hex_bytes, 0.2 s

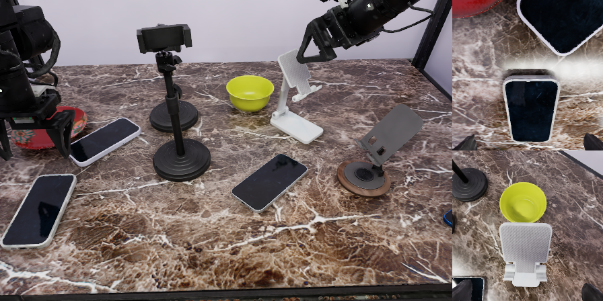R 168 242 555, -44 74 50, 75 1 66, 95. L -324 347 395, 0 99 -13, 100 0 4, 95. Camera 435, -1 66 75, 100 1 0

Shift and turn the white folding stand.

8027EA93E8008008000007F98017FA7FD7F67F7000
